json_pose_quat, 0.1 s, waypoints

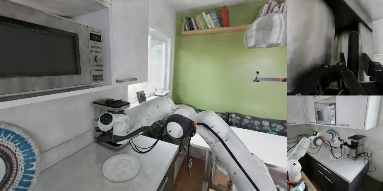R 881 -82 136, 62 -53 -58, 65 76 0, 30. Camera 113 601 613, 52 -83 -20, -85 -53 1
{"arm": {"position": [0.881, -0.082, 0.136], "rotation": [0.430, 0.307, 0.834, -0.160], "gripper": 0.030}}

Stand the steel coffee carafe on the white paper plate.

{"arm": {"position": [0.881, -0.083, 0.135], "rotation": [0.430, 0.307, 0.834, -0.159], "gripper": 0.000}}
